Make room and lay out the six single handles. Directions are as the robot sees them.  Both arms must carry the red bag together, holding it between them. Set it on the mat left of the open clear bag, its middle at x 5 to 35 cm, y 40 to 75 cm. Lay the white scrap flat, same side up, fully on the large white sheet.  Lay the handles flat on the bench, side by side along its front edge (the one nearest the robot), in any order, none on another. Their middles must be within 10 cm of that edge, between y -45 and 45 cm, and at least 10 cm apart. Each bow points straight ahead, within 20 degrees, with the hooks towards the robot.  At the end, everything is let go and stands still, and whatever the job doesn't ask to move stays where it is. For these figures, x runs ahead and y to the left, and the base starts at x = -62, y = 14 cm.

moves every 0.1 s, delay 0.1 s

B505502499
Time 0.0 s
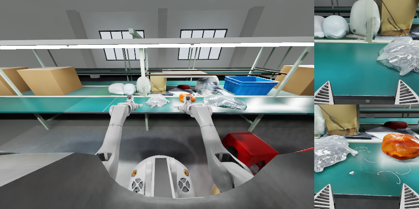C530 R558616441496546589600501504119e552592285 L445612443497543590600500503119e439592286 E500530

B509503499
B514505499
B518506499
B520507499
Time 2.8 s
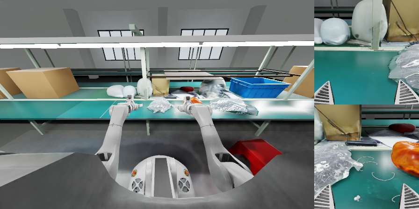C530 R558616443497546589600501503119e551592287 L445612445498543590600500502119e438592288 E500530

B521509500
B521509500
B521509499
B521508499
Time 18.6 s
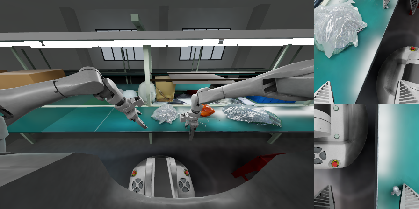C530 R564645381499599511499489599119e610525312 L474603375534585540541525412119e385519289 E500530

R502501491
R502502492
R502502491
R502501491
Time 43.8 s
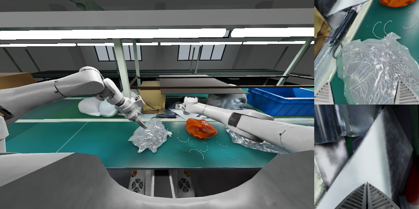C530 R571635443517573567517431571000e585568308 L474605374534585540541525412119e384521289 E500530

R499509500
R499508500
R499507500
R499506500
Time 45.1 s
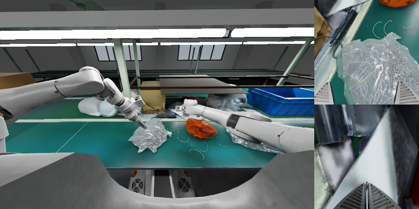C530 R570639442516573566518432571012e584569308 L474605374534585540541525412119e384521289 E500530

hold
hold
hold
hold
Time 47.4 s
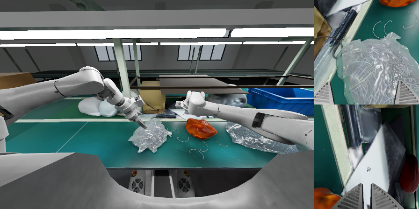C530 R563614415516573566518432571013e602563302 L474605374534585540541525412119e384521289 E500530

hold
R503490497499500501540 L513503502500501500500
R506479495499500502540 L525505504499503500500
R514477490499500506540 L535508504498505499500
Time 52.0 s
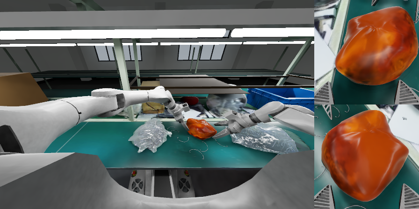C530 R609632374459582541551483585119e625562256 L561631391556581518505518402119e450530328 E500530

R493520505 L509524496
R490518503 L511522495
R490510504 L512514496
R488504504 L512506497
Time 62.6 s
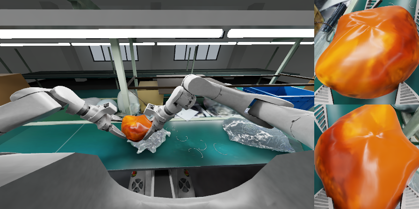C530 R478608355451582528522480596123e590553315 L442605356545582536537520409121e377536246 E500530

R461491491499496503500 L488502491499501498500 B502499520
R454493491498496503500e475486515 L480501492499500498500 B502499519
R462493491498497503500e483481514 L488502492498501497500 B502499519
R462490492499497504500 L489501492499501497500e499492491 B502499518
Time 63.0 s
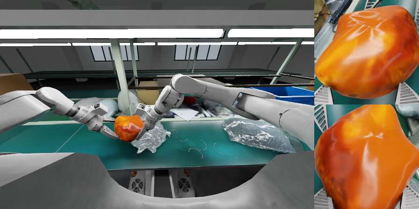C530 R468609355451583527520481596122e582549320 L432606355544582537540519410121e377537241 E500530

R454490492499496504500 L481498493499500498500e499489489 B502499518
R462493491499496503500e480484510 L489503492 B502499517
R462493490499496503500e481480510 L488502493 B502499516
R455489492499496504500 L481499494500501498500 B502499516
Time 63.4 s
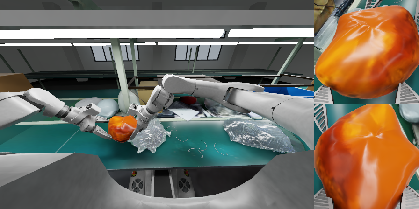C530 R458609356450583526517480596122e575545324 L422607354543582537542519411121e377535237 E500530

R461490491499496503500 L488499494e499490492 B502499515
R461492490498496503500 L488500493e499486494 B502499514
R455493490498496503500e471486506 L482502492499501498500 B502499513
R462493490499497503500e479485505 L489500494 B502499512
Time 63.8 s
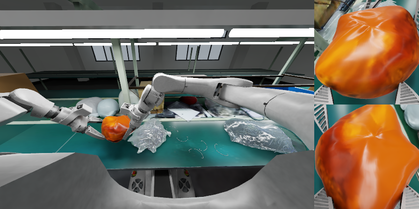C530 R446609356449583524514481597122e566541326 L410607354541582539544520412121e377533235 E500530

R462490492499497504500 L489499495499501497500 B502499510
R454490492499496504500 L481498495499500498500e499488499 B502499508
R461490492499496504500 L488497496e499485499 B502499509
R463492491499496503500 L490501495 B502499511
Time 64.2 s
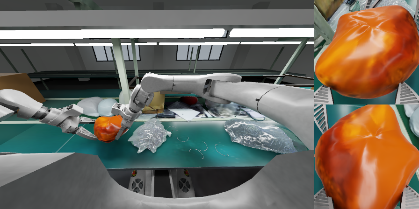C530 R436608357448582523513481597122e556537326 L400607353540582540546519413121e376531235 E500530

R456493492499496503500 L482500496500501497500 B502499513
R462491492499497503500 L489497497 B502499516
R461492492499497503500 L488497497500501498500e499490502 B502499518
R455493492499496504500 L481498497500501498500e499487505 B502499518
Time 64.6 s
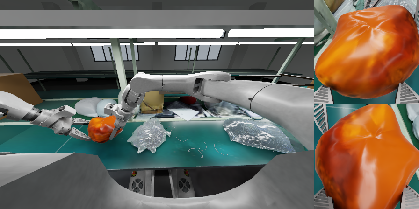C530 R426609357448583521510481598122e546536325 L390607352540582541548519415121e377529234 E500530

R463493491499496503500 L490501497 B502499516
R464497492500497503500 L490504498500501498500 B502499514
R458502492500496503500 L484508498500500498500 B502499509
R465499492499497504500 L492505498
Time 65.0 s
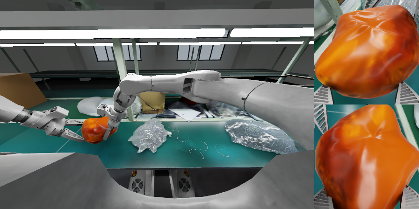C530 R415612356448583519507481598122e537535322 L379610351538582542551519416121e376526237 E500530

R468504492499497504500 L494509499e500493510
R465513493499497504500 L491517499500501498500e500493515
R471508491499497503500 L497513498
R475511491500497503500 L502516500
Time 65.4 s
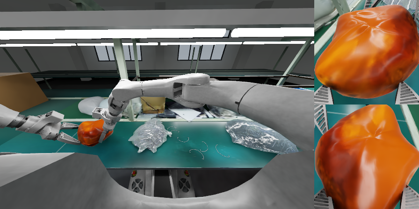C530 R408617357447583518506482598122e529538318 L373616351538583542552519417121e376525241 E500530

R476520493500498503500 L502525501501502498500
R477527492499498504500 L503530501501502498500
R480527492499498504500e491526485 L506530502501503498500
R483518493500498504500e494522488 L509520503501503498500
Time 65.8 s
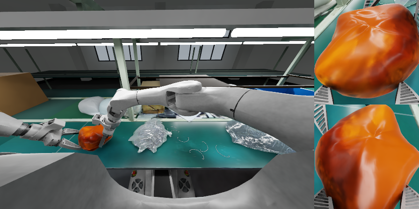C530 R406630357448584518504482598122e525543314 L370630350538582542553518417121e376527246 E500530

R484509492499499505500 L509510503501503499500e500509505
R486503493499499505500 L510504503501503498500e500512500
R487501493499499504500 L510502504501502498500 B502499507
R488499494500498504500 L510500504501502498500 B502499509
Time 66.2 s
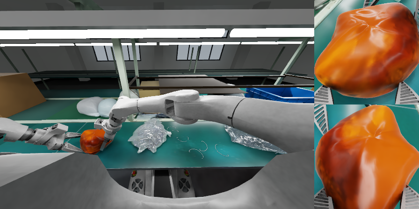C530 R405636357447583518505482598122e524548311 L370635351538583542552518416121e376529249 E500530

R489498494500498503500 L510501502501502498500 B502499512
R489497494500498503500 L509499502501502498500 B502499514
R490498495500499503500 L509499502502503498500e500509498 B502499517
R497497497500499503500 L502498501502503498500e500511500 B502499520
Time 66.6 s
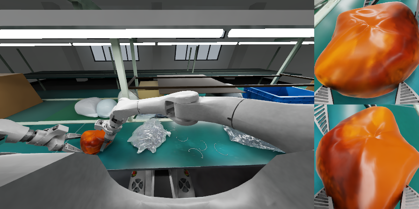C530 R405637356446583518505482598122e526549311 L369637351538583541552518416121e377531250 E500530

R505497499 L496496500501502498500 B502499522
R512496502e520508509 L488494499 B502499524
R518496504e522507509 L481494499 B502499526
R520493503 L483484501 B502499522
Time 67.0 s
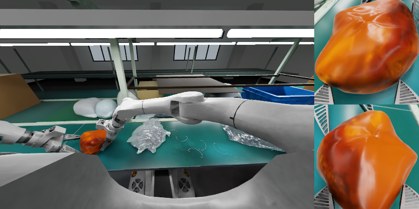C530 R408634357443580516502482598120e532550317 L366637348540582541552516416119e379532252 E500530

R517485504 L486475503 B501499514
R511469504 L491465501 B501499506
R509459504 L494459498
R505473503 L499479495
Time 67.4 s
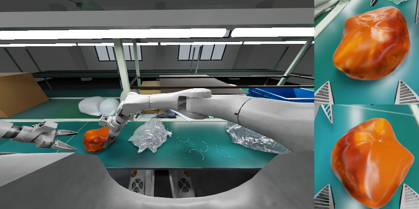C530 R411625357443581516504483598120e536549319 L360623350540581543551520416119e376531252 E500530

R504491503 L501500494
R503500500 L501502498
Le500504498
Le500504498
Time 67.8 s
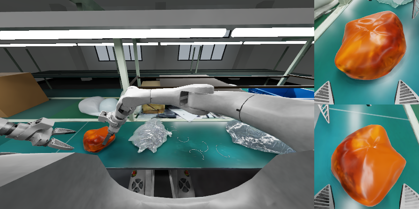C530 R412623358443581517504482598120e537547320 L360624348540582541550518415119e376529251 E500530

L501498502
hold
hold
hold
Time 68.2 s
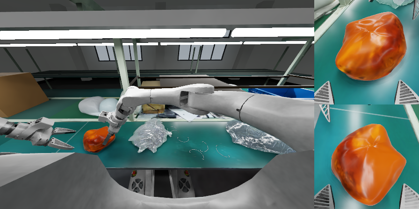C530 R412623358444581517504482598120e537546321 L360623349540582541551518416119e376530250 E500530

hold
R505489502500499499460
R511478505500499498460
R522480510500499497460
R532489513500499495460
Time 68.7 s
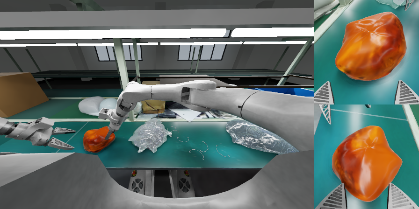C530 R416617359445582516502483598067e539542323 L360623349540582541551518416119e376530250 E500530

R537494515500499494460
R524497510500499496469
R525500510500499496485
R532502511500498495495
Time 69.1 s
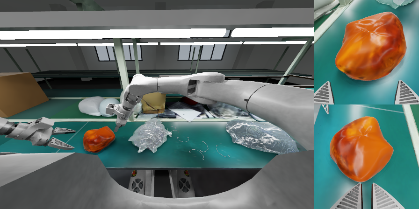C530 R427615363450585514499484599009e545537326 L360623349540582541551518416119e376530250 E500530

R538502516500499494500
R525501513500500496500
R525500512500499496500
R532502513500498495500
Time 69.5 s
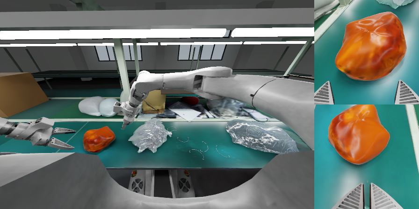C530 R439616367455589512497485599010e551533328 L360623349540582541551518416119e376530250 E500530

R536500517500498495500e518492504
R523499511500499497500e512497502
R524501510500499497500
R531501511500498495500
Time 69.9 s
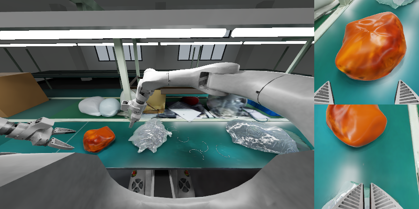C530 R450616371460591511494486599010e556530329 L360623349540582541551518416119e376530250 E500530

R536500516500498495500
R522499511500499497500
R523499511500499497500
R530501512500498495500
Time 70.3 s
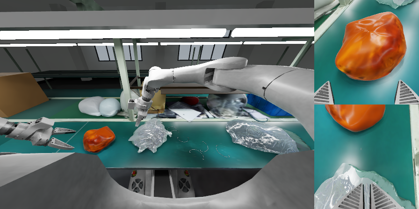C530 R461616375465593509491487599010e561526329 L360623349540582541551518416119e376530250 E500530

R536500516500498495500
R523499512500499497500
R524499512500499497500
R531501512500498495500
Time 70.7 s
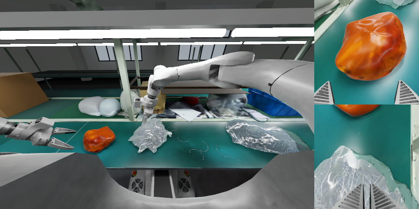C530 R472616379471595508488488599010e565523330 L360623349540582541551518416119e376530250 E500530

R536500516500498494500
R523499511500499497500e507500500
R523499512500499497500e508501499
R531502510498498496500
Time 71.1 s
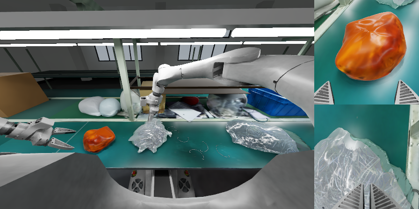C530 R484615384476597507486489598010e568520329 L360623349540582541551518416119e376530250 E500530

R537503513499498495500
R524500511500499497500
R524500510500498496500
R531501512499498495500
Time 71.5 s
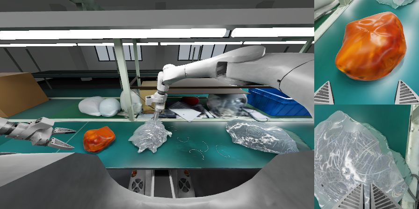C530 R495616387482598505483492598010e571519329 L360623349540582541551518416119e376530250 E500530

R536500515499498495500
R524500511500498497500
R525500510500498496500
R532501511499498495500
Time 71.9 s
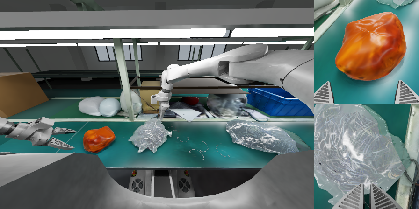C530 R506616392487599503480494598010e573518329 L360623349540582541551518416119e376530250 E500530

R536500515499498495500
R524500510499499497500
R525503510499499496500
R532506511499498495500
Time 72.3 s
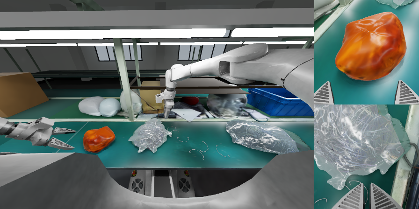C530 R517616396493600502479497598010e574518329 L360623349540582541551518416119e376530250 E500530

R536508513499497495500
R523507507499498496500
R516519504499499497500e495504501
R514531503499499498500e493511501
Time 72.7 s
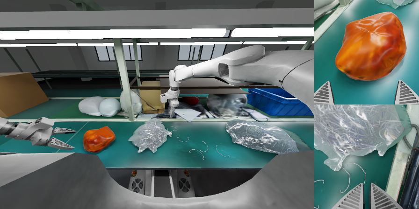C530 R528620400498600501477499597010e574521329 L360623349540582541551518416119e376530250 E500530

R513531505499498498500
R508523501
R505523498
R503523498
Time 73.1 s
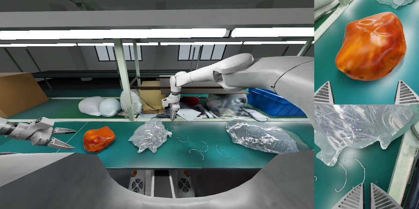C530 R531628402499600500476500597010e572525329 L360623349540582541551518416119e376530250 E500530

R503522498
R503519498
R503516498
R503513498e496502500
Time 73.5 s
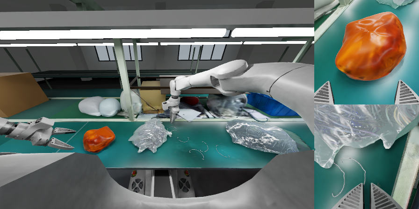C530 R531635402499600500476500597010e570529329 L360623349540582541551518416119e376530250 E500530

R503512499e496500500
R499507501
R499506501
R501508499
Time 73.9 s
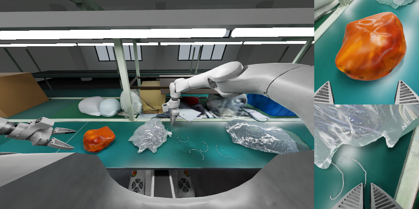C530 R531638402499600500476500597010e569530329 L360623349540582541551518416119e376530250 E500530

R502509498
R502506498
R502504499
R502503499
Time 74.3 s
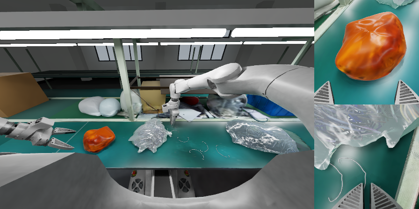C530 R531639402499600500476500597010e569531329 L360623349540582541551518416119e376530250 E500530

R502503498
R502503498
R501503498
R501502499
